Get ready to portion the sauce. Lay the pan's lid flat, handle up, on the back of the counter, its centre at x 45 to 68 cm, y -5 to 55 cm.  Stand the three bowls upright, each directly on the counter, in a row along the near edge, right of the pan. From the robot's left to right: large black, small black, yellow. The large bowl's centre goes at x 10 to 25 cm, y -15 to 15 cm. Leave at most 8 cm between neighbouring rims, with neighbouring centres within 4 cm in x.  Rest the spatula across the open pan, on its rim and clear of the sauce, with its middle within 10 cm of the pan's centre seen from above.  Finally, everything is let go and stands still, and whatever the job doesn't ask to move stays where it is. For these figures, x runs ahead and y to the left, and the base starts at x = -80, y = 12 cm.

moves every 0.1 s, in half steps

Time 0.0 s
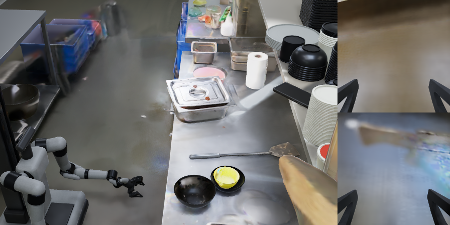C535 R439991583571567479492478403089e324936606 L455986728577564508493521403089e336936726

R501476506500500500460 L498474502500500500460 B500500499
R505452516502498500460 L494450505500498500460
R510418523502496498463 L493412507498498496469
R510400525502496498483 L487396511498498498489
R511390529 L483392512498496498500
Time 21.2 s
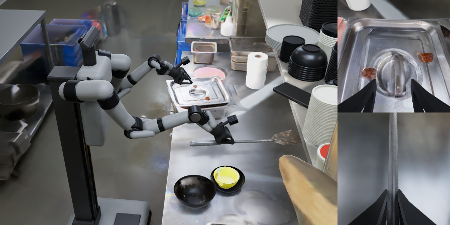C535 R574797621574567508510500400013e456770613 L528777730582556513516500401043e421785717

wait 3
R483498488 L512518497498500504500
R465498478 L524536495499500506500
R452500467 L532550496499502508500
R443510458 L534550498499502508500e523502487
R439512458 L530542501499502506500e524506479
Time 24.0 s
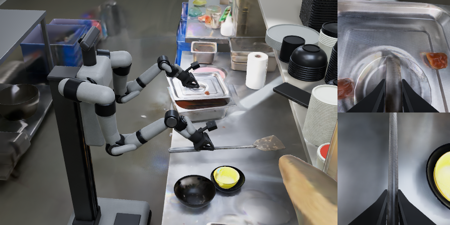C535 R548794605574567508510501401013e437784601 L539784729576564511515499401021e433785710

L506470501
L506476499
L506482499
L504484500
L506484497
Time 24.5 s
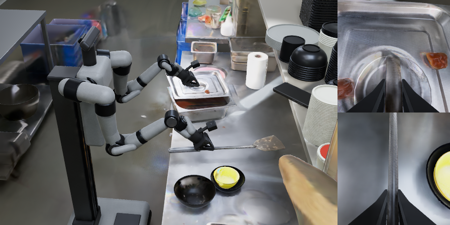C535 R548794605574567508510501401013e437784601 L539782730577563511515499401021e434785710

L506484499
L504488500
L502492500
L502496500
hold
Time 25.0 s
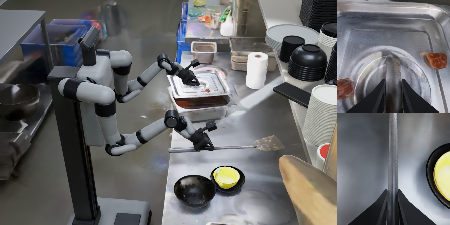C535 R548794605574567508510501401013e437784601 L539781729578562512515500401021e435785710

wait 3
B505497500
B510495499
B514494500
B517493500
B517493500
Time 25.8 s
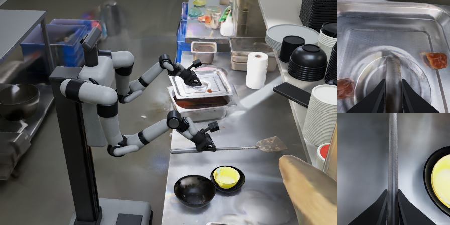C535 R551794603574567508510501401013e440784599 L542781728578562512515500401021e438785709

B517492500
B517492500
B517492500
B518492500
B518492500
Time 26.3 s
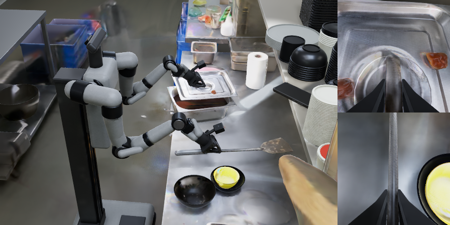C535 R556794600574567508510501401013e445784596 L547781725578562512515500401021e443785705

B518493500
B517493500
B517493500
B517492500
B517492500
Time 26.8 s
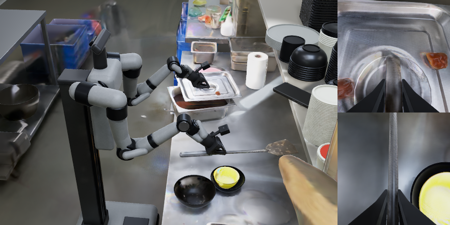C535 R561794597574567508510501401013e451784593 L553781722578562512515500401021e448785703

B517492500
B517492500
B518493500
B518493500
B518493500
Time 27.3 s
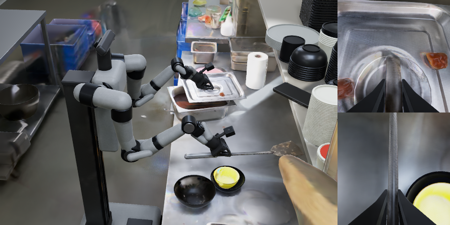C535 R567794594574567508510501401013e456784590 L558781719578562512515500401021e453785700

B517492500
B517492500
B517492500
B517492500
B518493500
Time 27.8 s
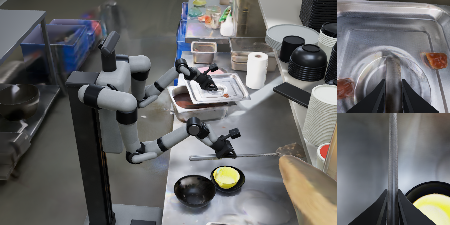C535 R572794591574567508510501401013e461784587 L563781716578562512515500401021e458785696

B518493500
B518493500
B513494500
B508496500
hold
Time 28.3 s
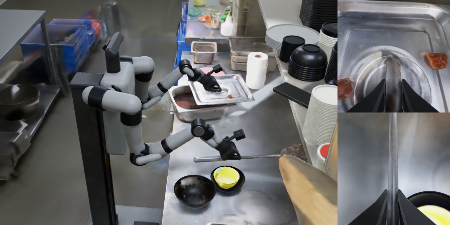C535 R576794589574567508510501401013e465784585 L567781713578562512515500401021e463784694

hold
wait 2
L514500482
L528502465500502500490
L541502451500504500490
L543502455
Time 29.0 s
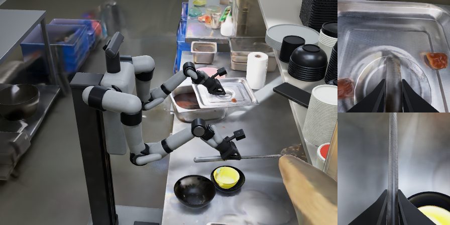C535 R576794589574567508510501401013e465784584 L573781705578562509512499401021e467784691

L545502453502500500490
L547500450500502500490
L545500453502502500490e540492459
L547498452e539492453
L548500440496504500490
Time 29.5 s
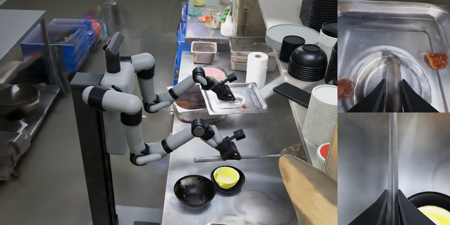C535 R576794589574567508510501401013e465784584 L584783691578562507509500400020e476782683

L546500443498504500490
L545498453502502498490
L547500450e533486452
L546502447500502500490e534482444
L547498436496506500490
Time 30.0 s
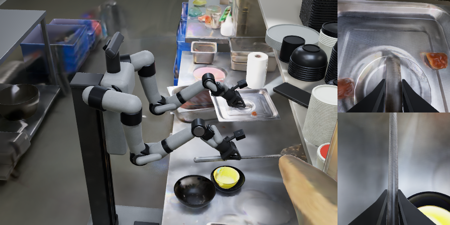C535 R576794589574567508510501401013e465784584 L596784678578562506507501400020e484778673

L547498434498506500490
L548496442500504500490
L546498445502504500490
L546496445e530470446
L546498443502502498490e528468441
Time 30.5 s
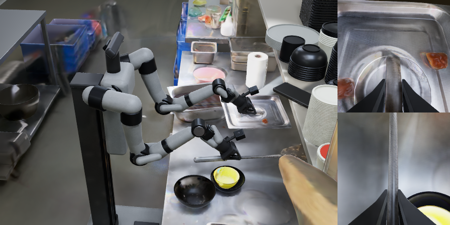C535 R576794589574567508510501401013e465784584 L607785664578562504504502400020e492772665

L547502430496506498490
L542518441498506500490
L537530454
L525550469
L516560478e503490472
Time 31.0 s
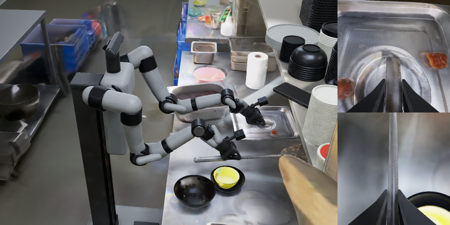C535 R576794589574567508510501401013e465784584 L616794652579562501501501400020e496765657

L509566489e499496476
L504568483
L502544484
L503534490
L507530493
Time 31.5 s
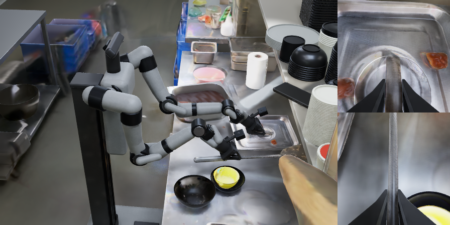C535 R576794589574567508510501401013e465784584 L617807651578562501501501400020e497764655

L505534489
L503526492e504490485
L503514494e504490485
L504508485
L504510483
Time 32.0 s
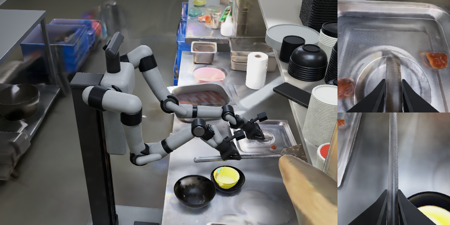C535 R576794589574567508510501401013e465784584 L617814650578562501501501400020e498762653

L503510492
L504510496
L504510496
L502512496
L500510498500502502518
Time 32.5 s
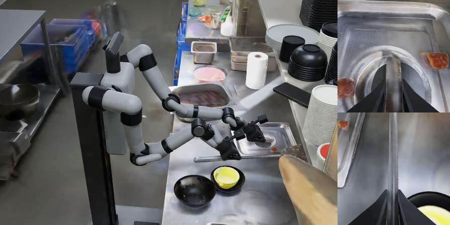C535 R576794589574567508510501401013e465784584 L618816649579562500501500400021e500760654

L498508500500502502518
L496506500500502502516
L492512499
L492516499e497502492
L488524497
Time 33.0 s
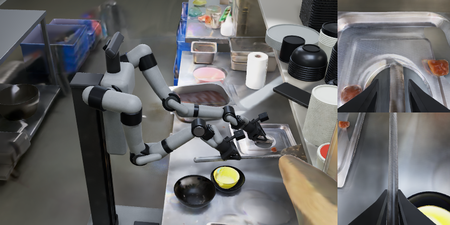C535 R576794589574567508510501401013e465784584 L620814650580560501500501400037e500760653

L489518495
L495508491
L500502496
hold
hold
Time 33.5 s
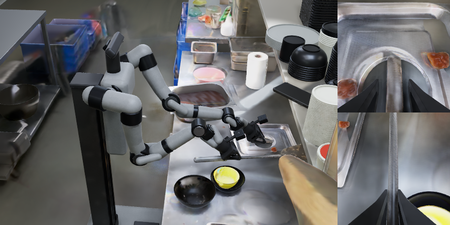C535 R576794589574567508510501401013e465784584 L618816649579562500500500400037e499760653

hold
hold
hold
hold
L486480500
L470464501
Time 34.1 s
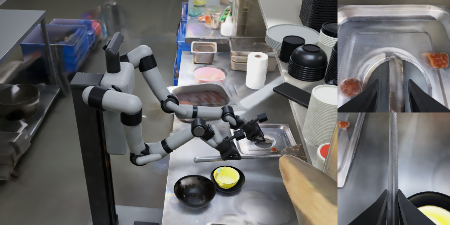C535 R576794589574567508510501401013e465784584 L617812650579561500500501400037e497763652

L462454504
L455462513500498502500
L463460528500496500500
L472452537502494496500
L477454547502494496500
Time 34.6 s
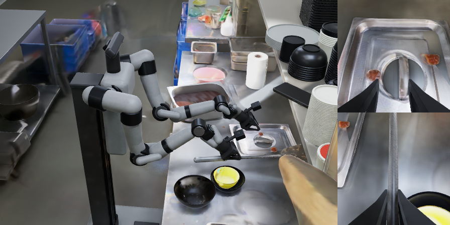C535 R576794589574567508510501401013e465784584 L609799655580560502503500400037e488772651

L479454545502496498500
R492494521500494500490 L481454546502496498500
R487488542500488500490 L483448544504496496500
R481482563500484500490 L483448542504496496500
R477480565500484500490 L481450544502496496500
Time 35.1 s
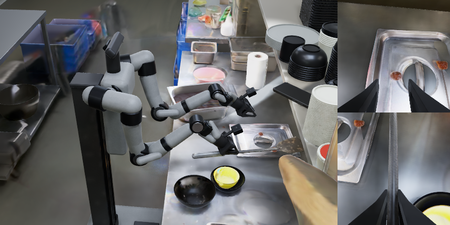C535 R573791598573567514518501402013e465784584 L605785666582557506507500400037e487775655

R477478565500482500490 L481452546502496496500
R477478563500482500490 L482454550502494496500
R477480563500484500490 L480456555502494498500
R477480565502482500490 L480456555504496496500
R477482565500482500490e507494493 L480454557503496494500
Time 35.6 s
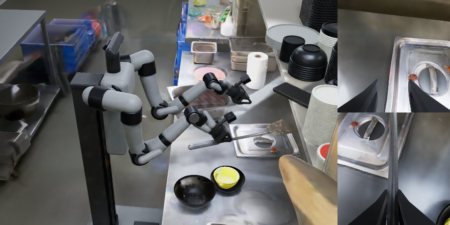C535 R568786614570567525533501406013e465783584 L600774679583554510511501401037e486776660

R479482563500484498490 L478460557502494496500
R477486563500484498490 L478464559502494496500
R477490563500484500490 L478464557502496496500
R477490565498484500490 L476470559502496496500
R477492563498484500490 L478472559501496494500
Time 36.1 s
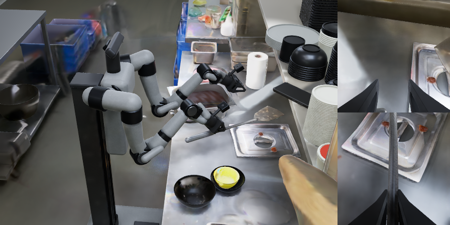C535 R562784631565567535547500412013e467782584 L594766695585551516517502402037e486777668

R477494565500482500490 L476478559501496494500
R477494567502482500490 L475484561
R477496567502484500490 L475490561502496498500
R478494571502482500490e514490502 L473492565502496496500
R478494571502482498490e518486502 L474494559500498496500
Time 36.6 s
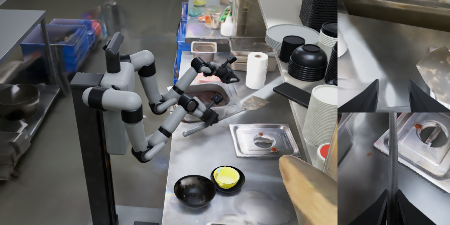C535 R555784648558568545561501421013e469780586 L587762712586548520522501402037e483779675

R481492567500484496490 L475494563502496496500
R479496567500484498490 L476492559502496496500
R480492571502482498490 L477492561502496496500
R480490569502482498490 L477492561503498494500
R478490571502482500490 L477490561503498494500
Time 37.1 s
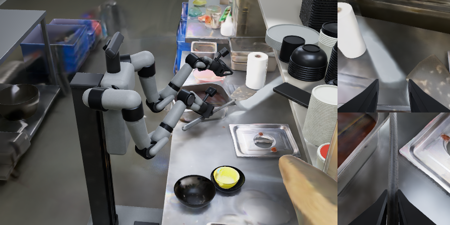C535 R550784664551569552572499431013e473777589 L581760729586544524527501404037e480780681

R476492575504480500490 L475494561502498496500
R476490575504480500490 L479492561502498496500
R476492571504482500490 L479494561502496496500
R476490573504482500490 L479496561
R474490575504480500490 L479494561502498496500
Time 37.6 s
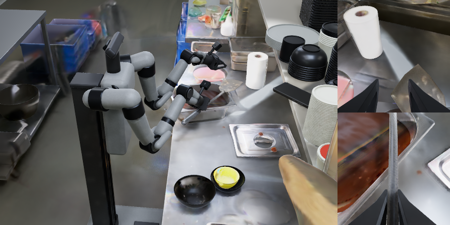C535 R544784681542569560582499443013e478774594 L574758746587541529531501405037e478779687

R476488575504480500490e528472519 L477492563502496496500
R476488575504482500490e529472521 L478494559502498496500
R480488571502484496490 L479492561502498496500
R478488571502482498490 L479490561502496496500
R476488571504482500490 L481492561502496496500
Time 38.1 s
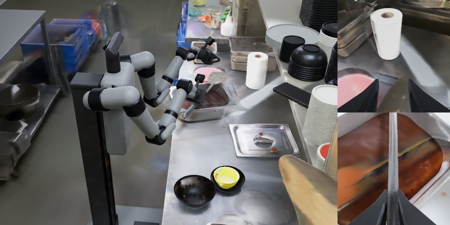C535 R538784698531569565590499457013e483768599 L567758763586538533536500407037e476778691

R485486548504488500490 L492490533
R487502532504492500490 L493492529502500496500
R491516525502494500490 L493490529
R491524523 L488492538500498498500
R492512521502496500490 L495490523
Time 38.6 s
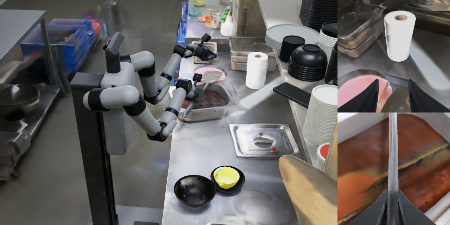C535 R535788704527569567593500462013e485766602 L564757772586536535538500407037e476777695

R498506516 L498490516502500496500
R497510510 L498492516
R499514506 L498496516
R498514504 L499492512
R498516502 L497490512
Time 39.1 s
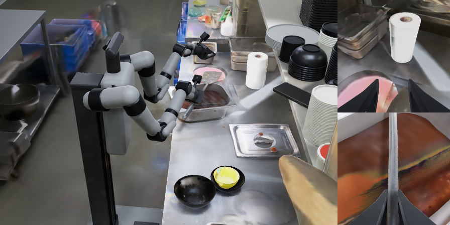C535 R535791705527568568593500463013e484766602 L562757776586535536538500408037e476776696

R496514504 L497492512
R496514504 L497494512502500498500
R496508504502500500522 L501494506
R498506502502500500522 L504494502
R498504502502500500518 L504494500
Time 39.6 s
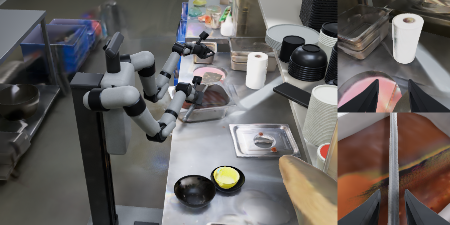C535 R535792705527567568593500463031e484766601 L562757778586535536539500408037e476775697

R496504502 L502494500
R496504502 L502494500
R496502502 L502494500
R496502502 L502496500
hold
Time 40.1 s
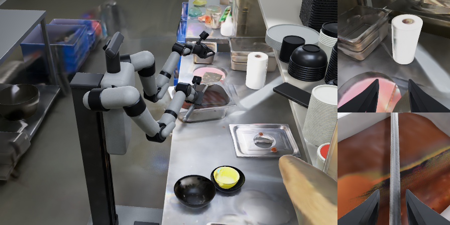C535 R535792706527567569593500463033e483767601 L562756778587534536538500408037e476775697

hold
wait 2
R497480490
R494460481
R494448468498500502507
R499450458498502502507
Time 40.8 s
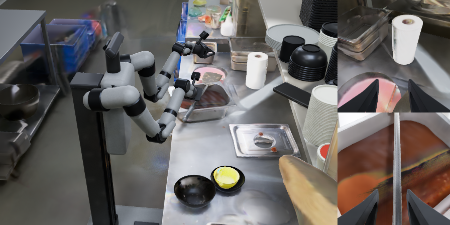C535 R533783703527566570593500464037e484767599 L562756778587534536538500408037e476775697

R510464447498504502500
R517480438498504504500
R526494429498506504500
R524498429498506504500
R522500431498506504500
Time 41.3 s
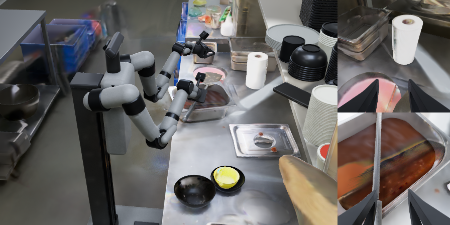C535 R539778687530566569591502459039e484767590 L562756778587534536538500408037e476775697

R526500431499506506500
R524504431499508506500e502492447
R524506431501508506500e500492446
R528506430500510504500
R530504430500510504500
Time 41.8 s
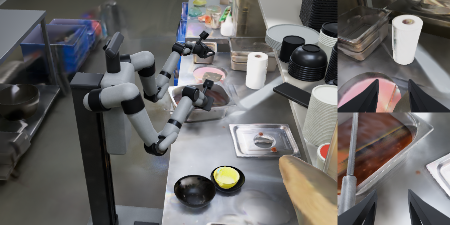C535 R546778670532566568588506453039e483767578 L562756778587534536538500408037e476775697

R523506433501510506500
R523508433501510506500
R523510433503510508500
R523512433503508508500e491488455
R523510433501508508500e493484453
